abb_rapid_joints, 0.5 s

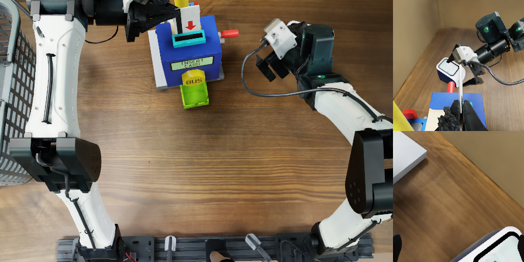R joints 5 107 64 7 -12 -37, 511 -174 134, 78 27 -56, 55 -74 40, 103. L joints -2 120 129 -68 70 57, 453 82 354, 16 -95 -28, -99 -16 -2, 3. Camera 44 41 903, 29 0 -96, -2 -100 0
T_ROB_R: MoveAbsJ [4.9,106.8,64.4,7.3,-12.3,-37.3], vmax, fine, tool0;
T_ROB_R: g_MoveTo 102.5;
T_ROB_L: MoveAbsJ [-2.0,120.5,129.2,-68.0,69.6,57.2], vmax, fine, tool0;
T_ROB_L: g_MoveTo 2.7;

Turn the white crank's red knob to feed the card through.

T_ROB_R: MoveAbsJ [2.9,108.3,74.9,-8.8,-3.0,-16.6], vmax, fine, tool0;
T_ROB_R: g_MoveTo 103.6;
T_ROB_L: MoveAbsJ [-2.1,120.2,129.4,-68.8,70.2,57.8], vmax, fine, tool0;
T_ROB_L: g_MoveTo 0.0;
